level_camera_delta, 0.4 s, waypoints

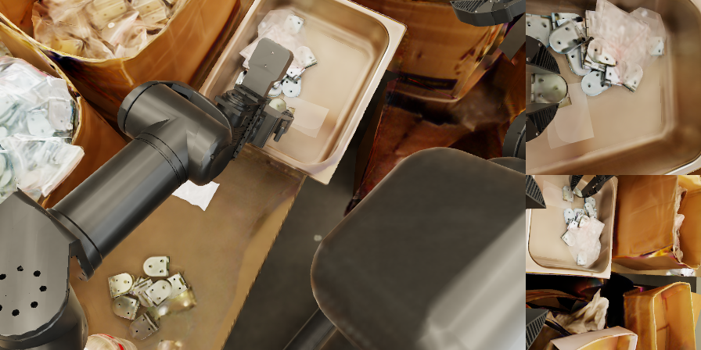R 270 675 505, -77 57 29, 35 0 94, 94. L 20 877 391, 32 83 46, 83 0 -56, 32. Camera 915, 0 95 30, 100 0 0

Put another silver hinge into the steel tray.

L459380436480465506523
